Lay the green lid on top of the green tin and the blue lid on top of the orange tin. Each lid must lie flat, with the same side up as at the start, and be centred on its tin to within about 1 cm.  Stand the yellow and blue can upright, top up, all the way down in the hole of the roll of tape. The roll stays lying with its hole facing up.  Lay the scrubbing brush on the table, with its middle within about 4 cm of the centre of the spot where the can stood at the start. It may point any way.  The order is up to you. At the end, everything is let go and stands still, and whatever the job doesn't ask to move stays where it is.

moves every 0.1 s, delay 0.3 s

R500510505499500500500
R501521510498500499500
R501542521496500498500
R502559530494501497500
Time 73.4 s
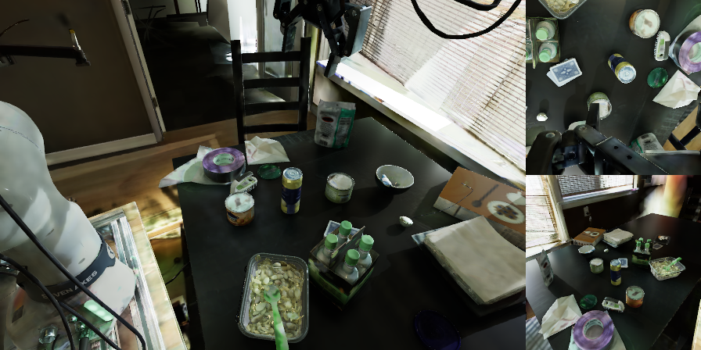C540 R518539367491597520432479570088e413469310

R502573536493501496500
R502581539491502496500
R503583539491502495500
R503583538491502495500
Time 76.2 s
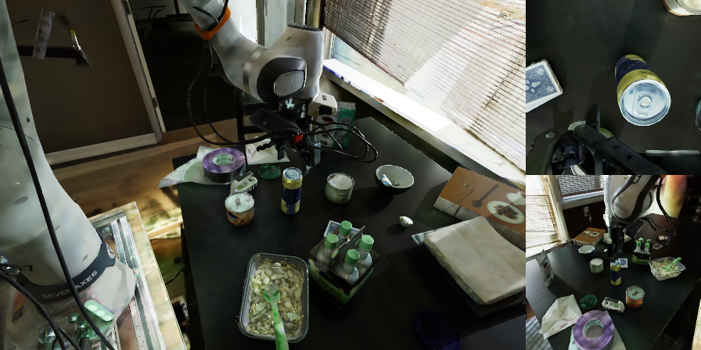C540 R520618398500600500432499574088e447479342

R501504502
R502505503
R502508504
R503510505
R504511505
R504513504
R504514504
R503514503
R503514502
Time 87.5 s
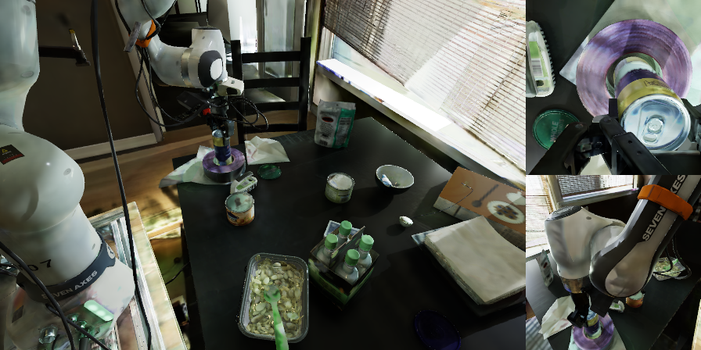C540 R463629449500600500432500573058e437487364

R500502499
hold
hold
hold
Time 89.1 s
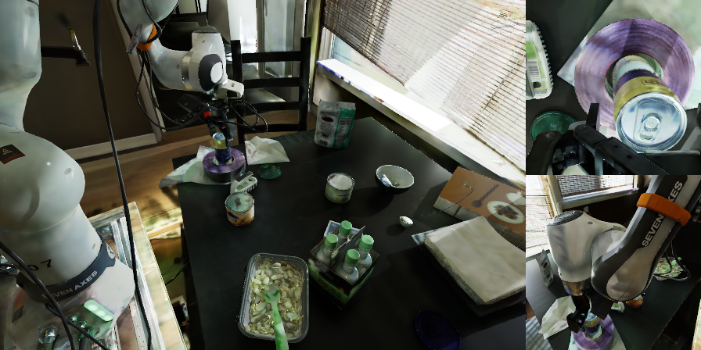C540 R463631450501600500432500573088e437488365

R499500497
R499500497
R499500498
R500500498
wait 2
R500489499
R500478500
R500468500
R500462500
R504468492
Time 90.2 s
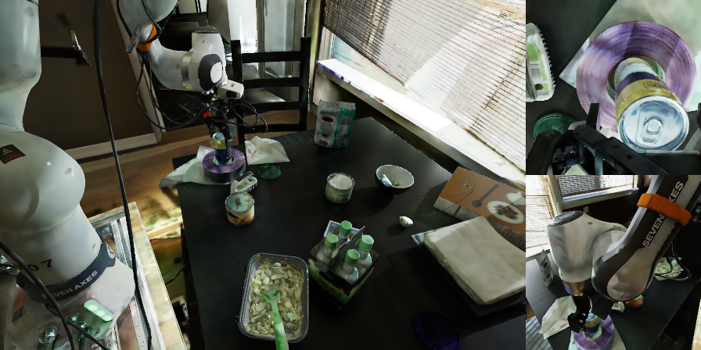C540 R463630449501600499432501574088e436487364

R507477483
R517495466
R526510453
R534522443502499503477
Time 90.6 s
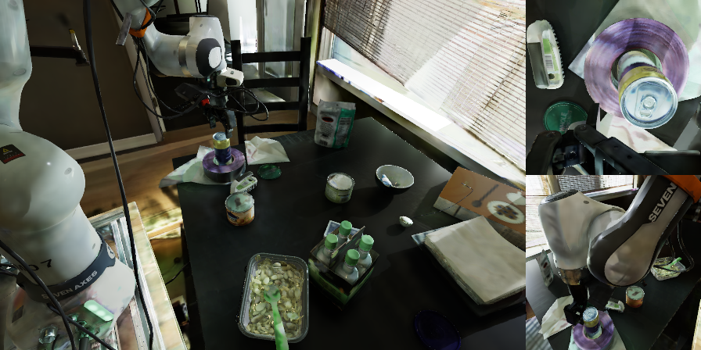C540 R464620448502600499433502574088e435483360

R538529441503498503477
R534532447504498502481
R529533454504498502491
R519534471504498501500
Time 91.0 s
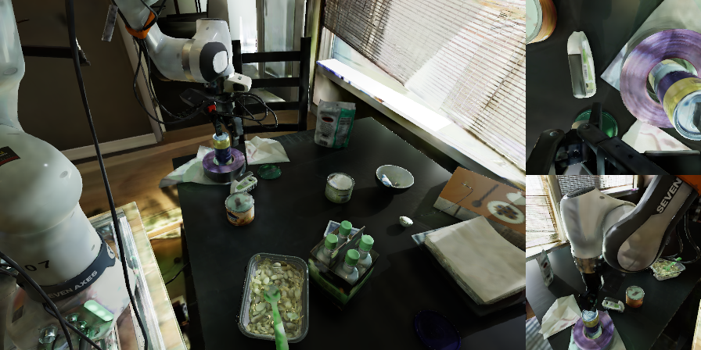C540 R473624432501600496433504574075e436481355

R512537484504498501500
R507535497504498501500
R504532504504497501500
R505523507504498501500
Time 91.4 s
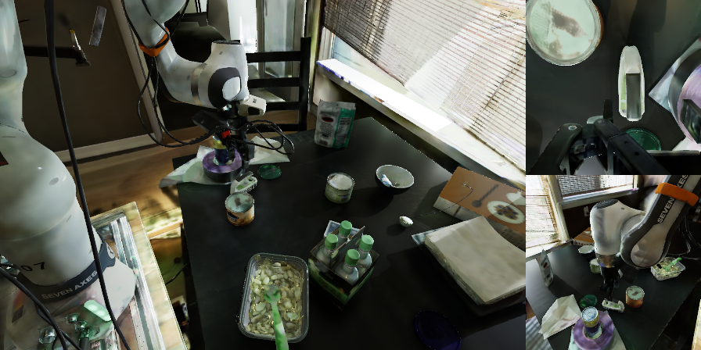C540 R480633418501600496433503575065e440482354

R506515508504498501500
R507509508503498501500
R507505509503498500500
R507504509503498500500
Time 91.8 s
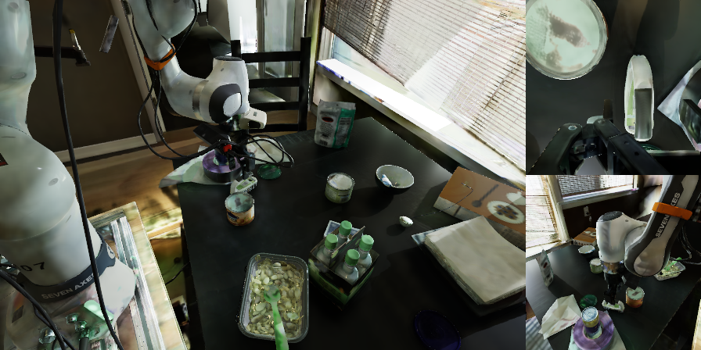C540 R480640417500600497433503574065e443484357

R507504509503498500500
R506505508503499501500
R505505506
R502504504
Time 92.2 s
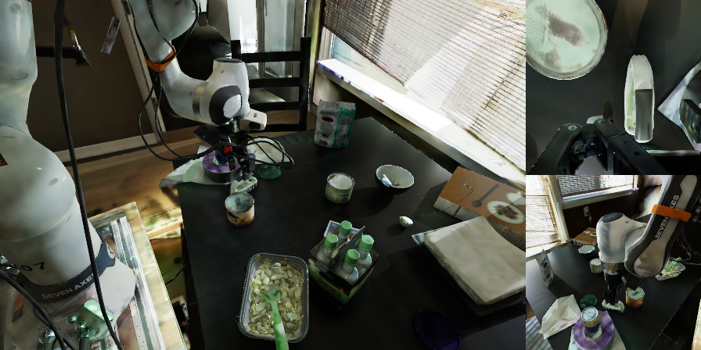C540 R480640418501600498432502573065e443485358

R499502503
R497500502
R497499501
R498498500
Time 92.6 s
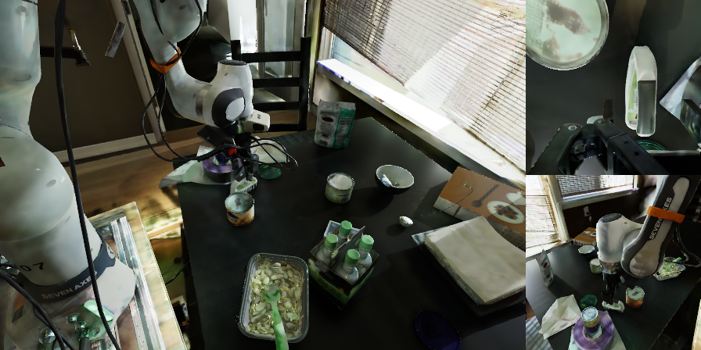C540 R482641419500600500432500573065e445486358

hold
R500498498
R500498498
R500498499
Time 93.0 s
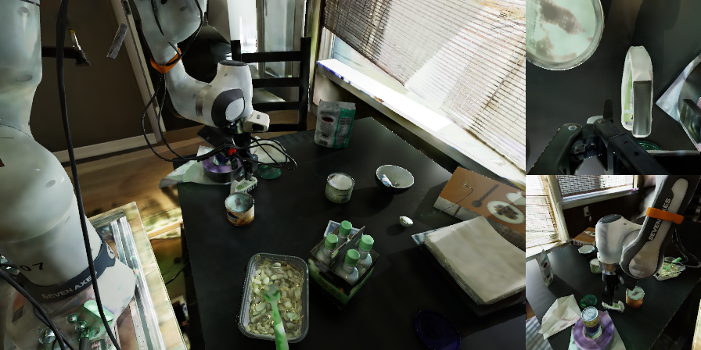C540 R482641420500600500432500573065e445486359

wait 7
R499500498
R499500498
R499500498
R499503499499499500500
R500506499
R500507500
R501510500499498500500
R501512501499497500500
R501513501500497500500
R502515502500497499500
R503516503
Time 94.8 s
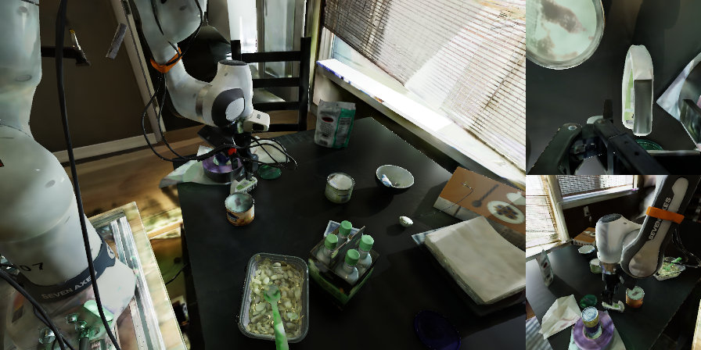C540 R482641420499600500432500573065e445486359

R503515503
R503516503
R504517503
R504516504
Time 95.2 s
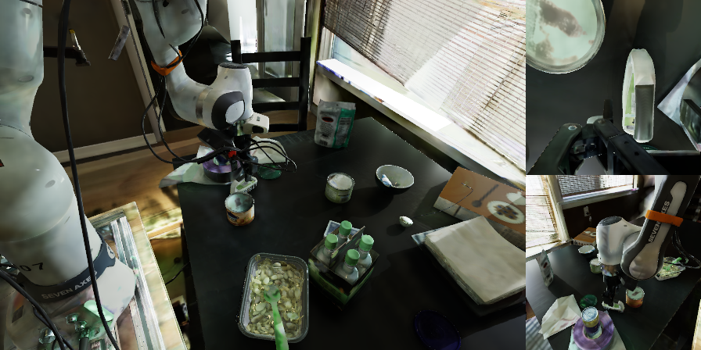C540 R481644419499600500431500573065e446487360

R504516504
R505517504
R505515504
R506516505
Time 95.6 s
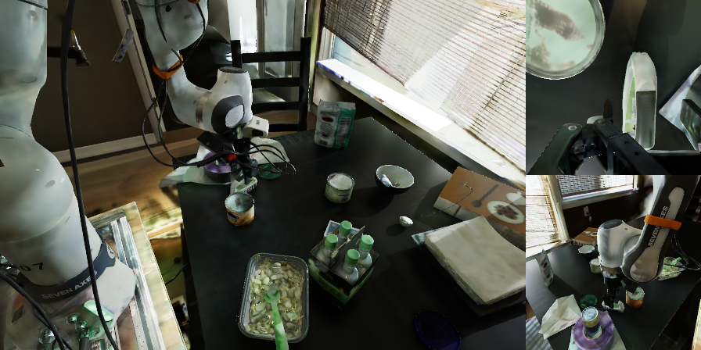C540 R481646419499600500431499573065e447488361

R506517505
R506516505
R507517505
R507518505
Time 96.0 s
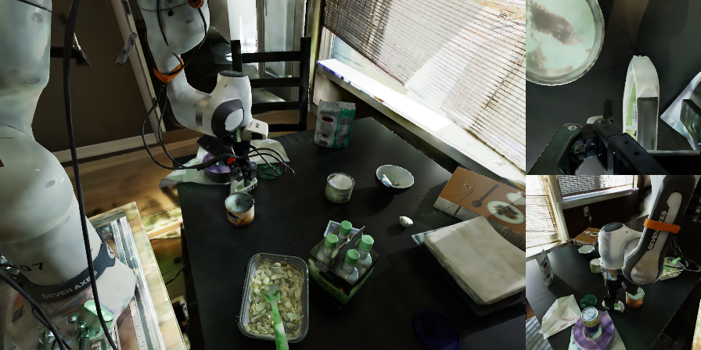C540 R480648418499600500431499573065e447490362

R507516505
R507517505
R507518505
R507516505
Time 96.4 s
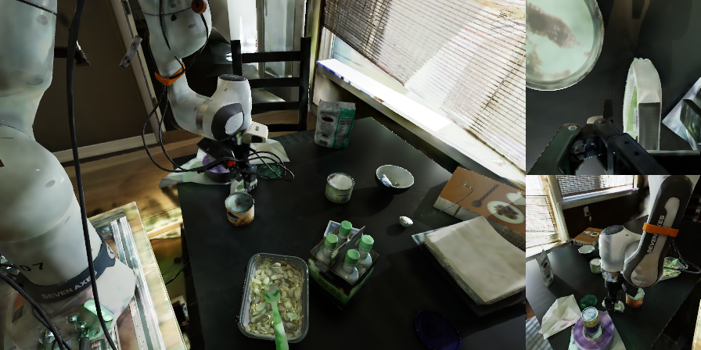C540 R480650418499600500431499573065e448491363

R507514505499498498500
R507512505499497498500
R507510505500497498500
R507509505500497498500
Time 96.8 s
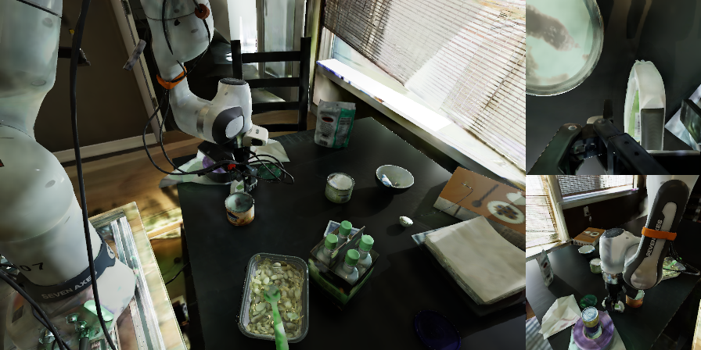C540 R480652418498600500432499573065e449492364

R507509505500498498500
R506508504
R504506503
R502504502
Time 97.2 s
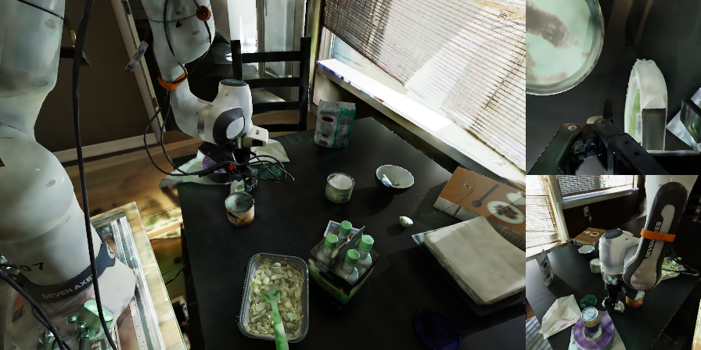C540 R481653419499600500431499572065e449493365

hold
hold
R499498500
R499498499
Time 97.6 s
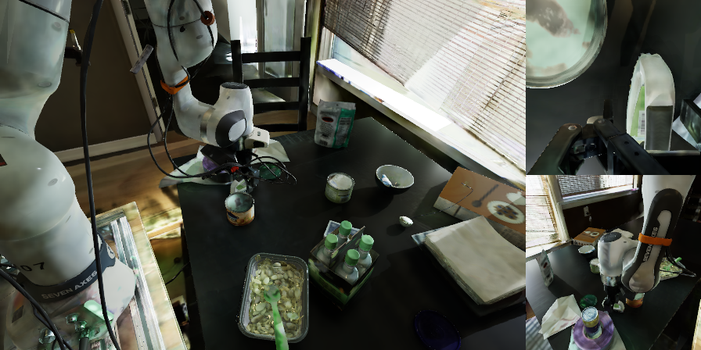C540 R482656420500600500430500571065e450495367

R499498499
R499498499
R499498499
R499498499
R499498499
R499498499
R499498499
R499498499
R499498499
R499498499
R498498499
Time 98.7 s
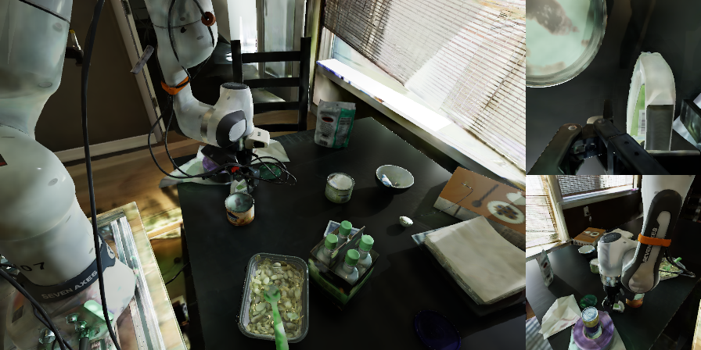C540 R482656420500600500430500572065e450495367

R498499498
R498499498
R498499499
R499500499
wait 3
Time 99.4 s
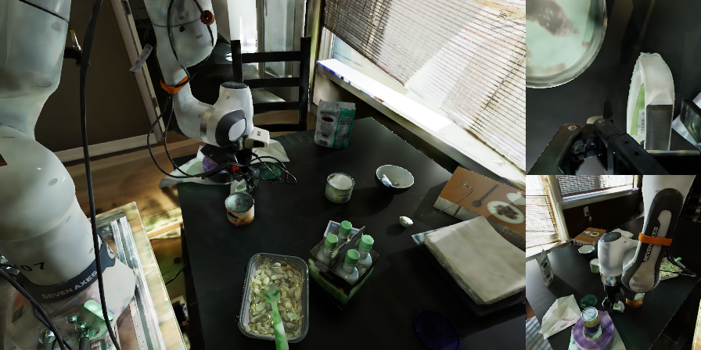C540 R482655419500600500430500572065e450495367

hold
R500500501500499500460
R500500501500499500460
R500500501500500500460
R500500501500500500460
R500500501500500500460
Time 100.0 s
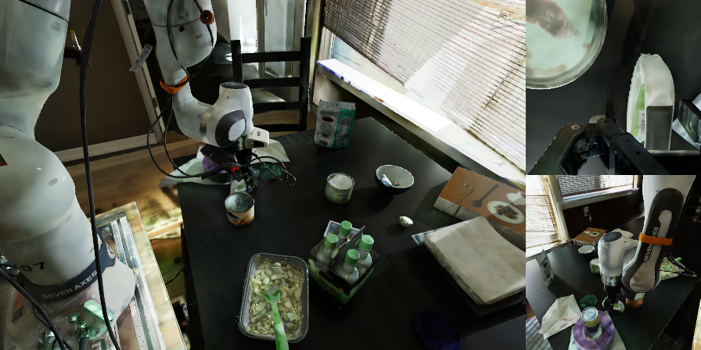C540 R482655419500600500430500571053e450495367

R500500501500500500463
R500500501500500500463
R500500500500500500463
hold
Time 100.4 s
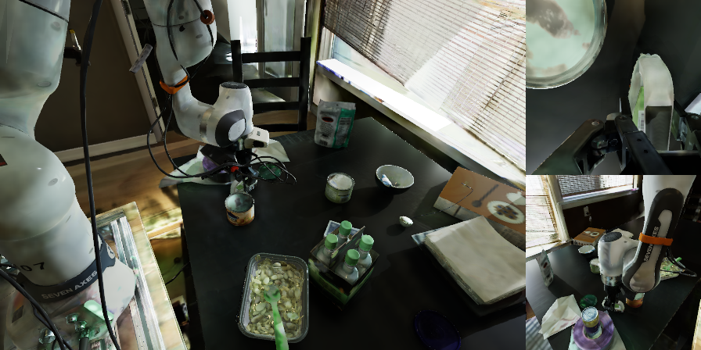C540 R482655419500600500430500571037e450495367

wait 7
R500489500
R500478500
R502456499
R503438495
R510429489
R516426482
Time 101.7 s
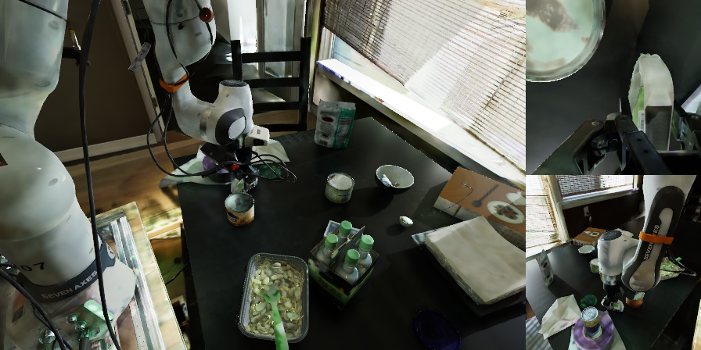C540 R483652421501600501430500571037e448492364

R527443473
R536461467
R548490461499499503490
R557511459499498503490
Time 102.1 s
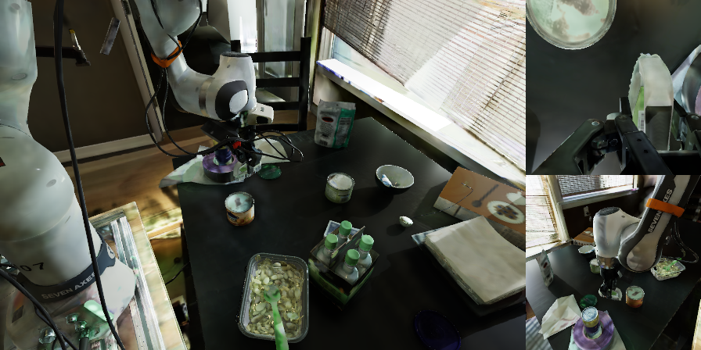C540 R488632419503600500431502572037e444483355

R561529460499498503490
R562540465500498503490
R555548476501498502490
R548553485
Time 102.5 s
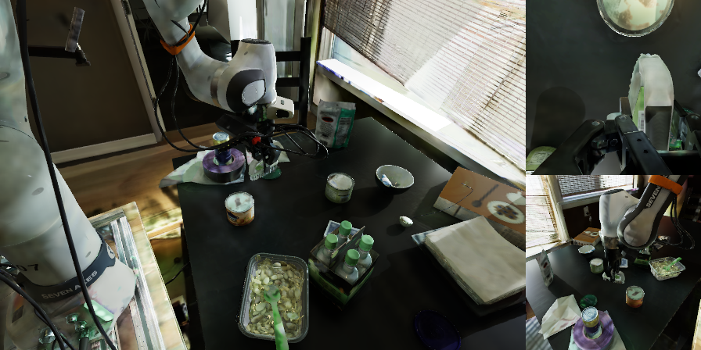C540 R503629406502600499431502572037e446481348

R534552494
R524549501
R516542505
R512536507
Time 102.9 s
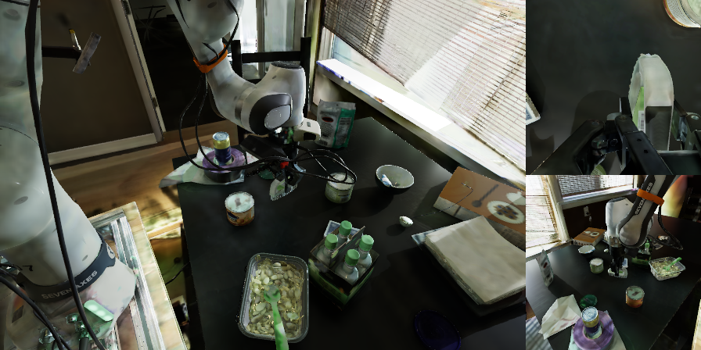C540 R516640397501600498431502572037e456487350

R510530506
R509527505
R509520505
R508515504
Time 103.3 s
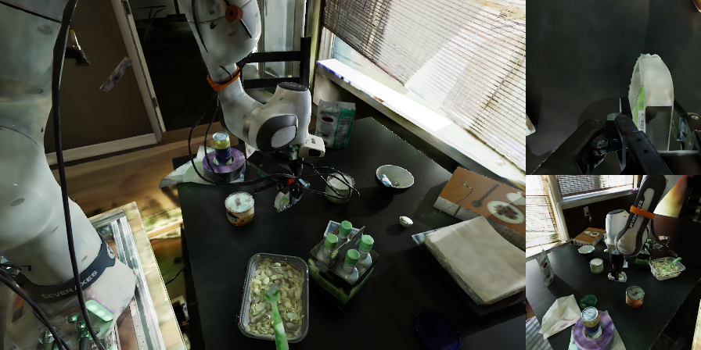C540 R517649397500600498431502572037e461493354

R508510504
R508508504
R507507504
R507507503
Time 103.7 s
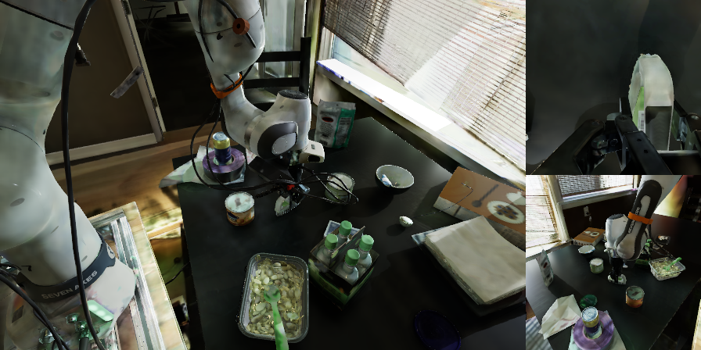C540 R518653398500600498431501572037e463496356

R506507502
R504506501
R503504501
R501502501
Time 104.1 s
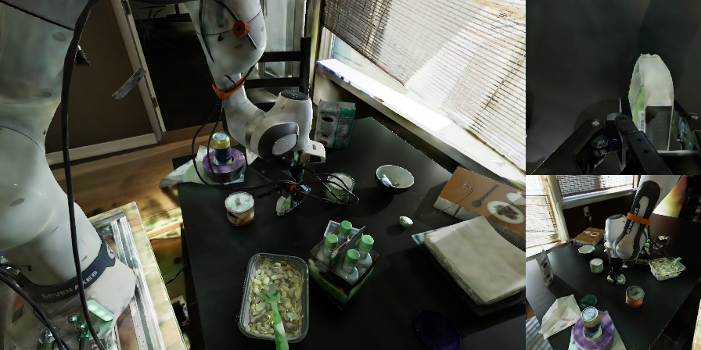C540 R519654398500600499430501571037e464497356

hold
R498498501
R498498501
R498498500
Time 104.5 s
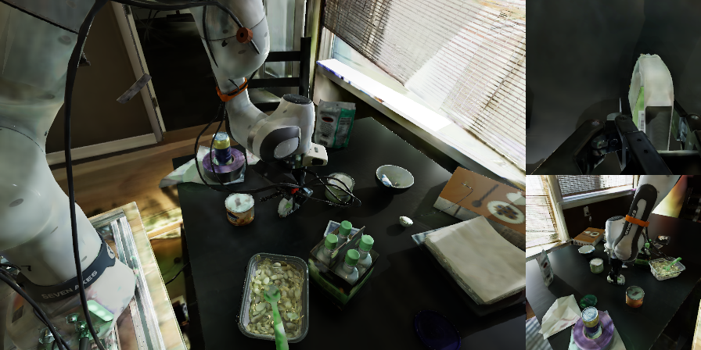C540 R520655398500600500430500571037e465498356

R499498499
R499498499
R499498499
R499498499
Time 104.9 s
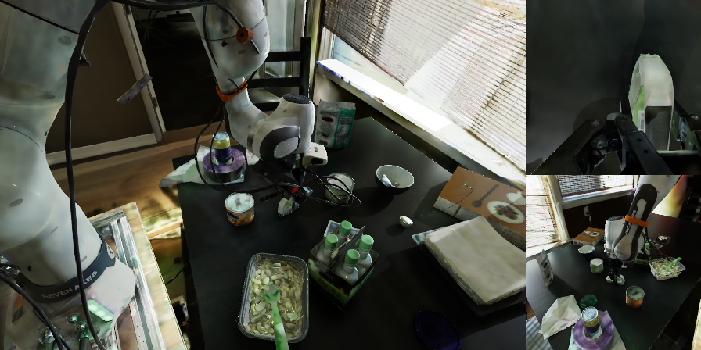C540 R520655399500600500430500571037e465498356

R499498499
R499498499
R499498499
R499498499
R499498499
R499499499
R498499499
R498499499
R498499499
R498499499499500501525
R498500499499500501525
R498500499499500501525
R498500499499500501517
R498500499499500501508
hold
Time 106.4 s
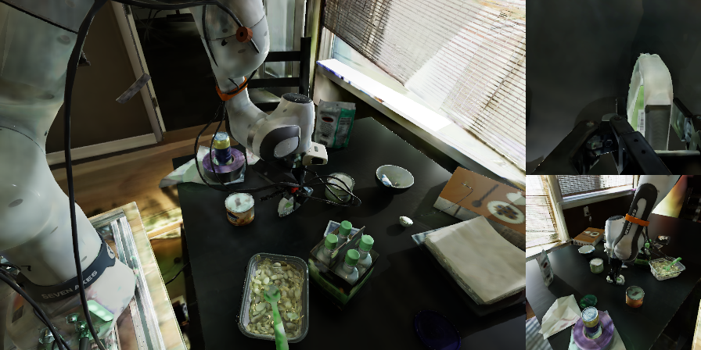C540 R520654399500600500430500571053e465498356

hold
hold
hold
hold
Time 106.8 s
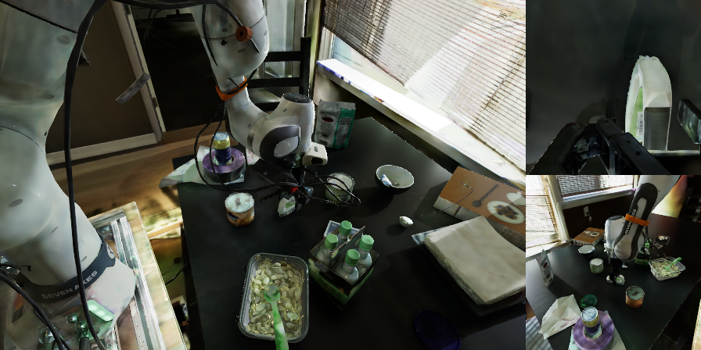C540 R519654399500600500430500571062e465498356

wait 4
R501490501
R501480501
R501467501500498500526
R500457501500495500527
R491461513500487500523
R483469524500479499514
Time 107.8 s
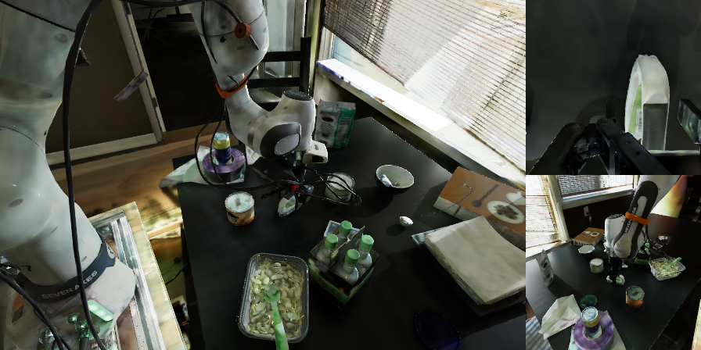C540 R520651399499600499430500571065e463496355

R473485542500475499505
R467498556500474499500
R464510564499474500500
R468517569499475500500
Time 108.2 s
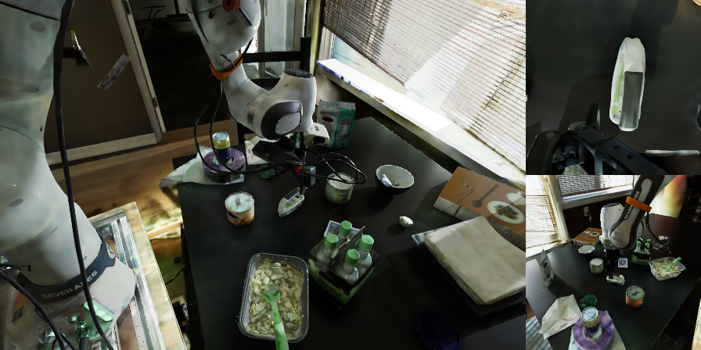C540 R518641404499600500423500563088e459491353

R477526562499475499500
R485533555499475499500
R495537536499477499500
R503539523500480500500
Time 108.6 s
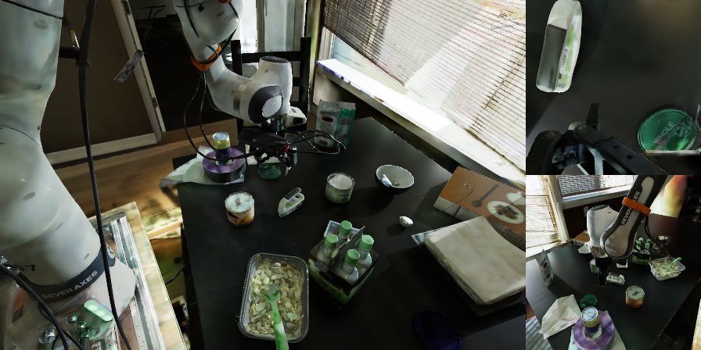C540 R504640425499600500409499540088e456493359

R508536512500486500500
R511533508500491499500
R511524507501495499500
R510517506502496498500
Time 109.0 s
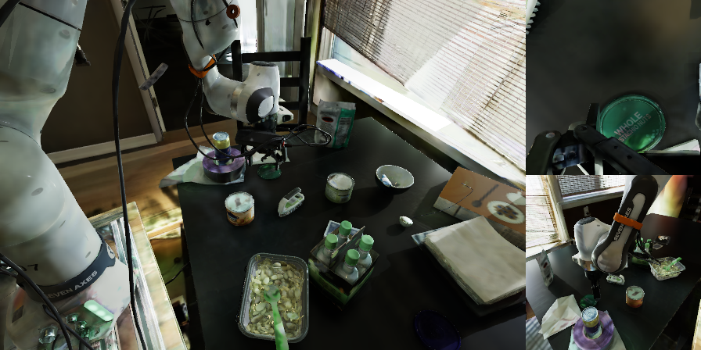C540 R500649433499600499403499523088e457499365

R510512506502497498500
R510509505502497498500
R510509505502497498500
R510509505502497498500
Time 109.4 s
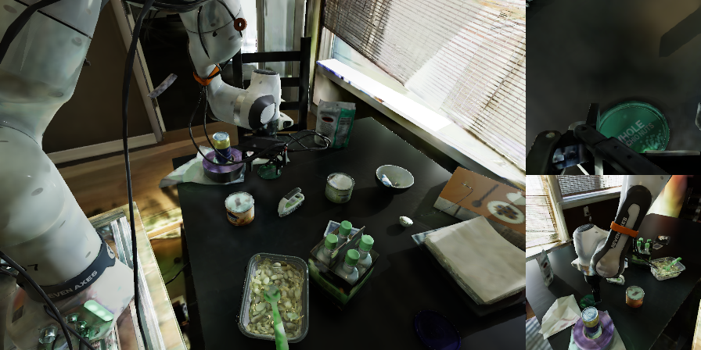C540 R500652433498600498402498521088e459502367

R508509504502498498500
R506507502
R503505501
hold
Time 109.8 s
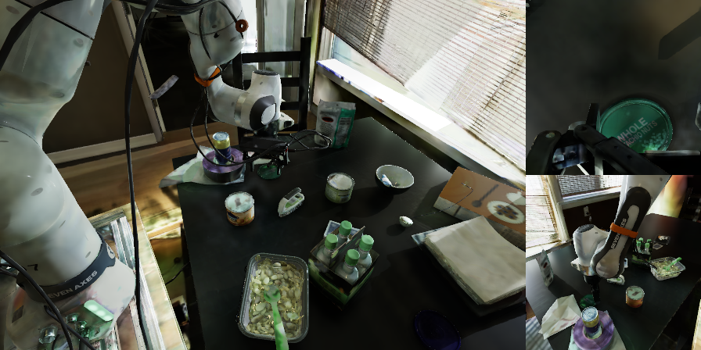C540 R501653434499600499402499519088e459503368

hold
R500497500
R499497500
R499498499
